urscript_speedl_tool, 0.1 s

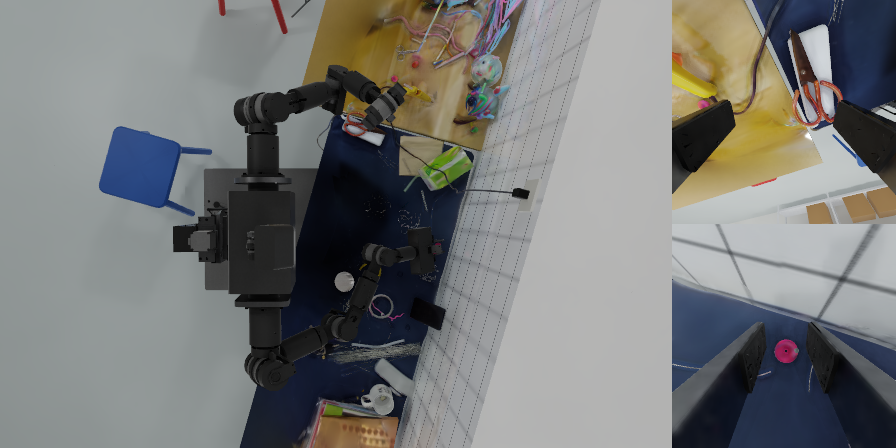R 421 1957 -136, 71 70 7, 10 1 -100, 34. L 182 1862 330, -8 100 2, -67 -4 -74, 86. Camera 1990, 2 100 -3, 100 -2 0

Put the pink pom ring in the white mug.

speedl(in_tool([-0.009, 0.000, 0.010, 0.00, 0.00, 0.00]), a=5) # right
rq_move(155) # right
speedl(in_tool([0.000, 0.000, 0.000, 0.00, 0.00, 0.00]), a=5) # left
rq_move(0) # left
